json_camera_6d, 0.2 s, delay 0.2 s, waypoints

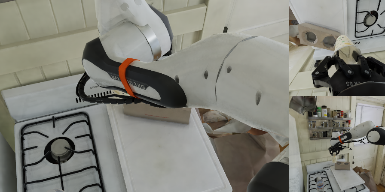R -70 -70 885, -5 39 92, -100 6 -8, 51. Camera 931, 0 -61 -79
{"arm": {"position": [-0.070, -0.070, 0.885], "rotation": [0.083, 0.917, -0.389, -0.995, 0.055, -0.081], "gripper": 0.051}}

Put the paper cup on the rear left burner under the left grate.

{"arm": {"position": [-0.109, -0.056, 0.876], "rotation": [0.064, 0.923, -0.380, -0.998, 0.048, -0.052], "gripper": 0.050}}
